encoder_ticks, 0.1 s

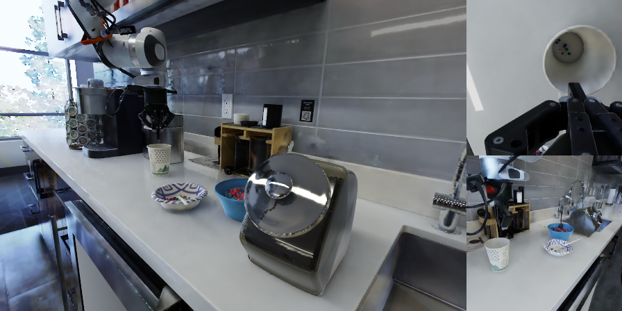R joints -3 18 23 -100 -9 117 138, 613 196 152, 0 0 -100, 90 -43 0, 1. Camera -6 -442 280, 86 46 -22, 48 -88 3
2016,2256,2314,914,1949,3384,3617,1

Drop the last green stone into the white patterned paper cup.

2029,2301,2313,957,1936,3379,3629,0
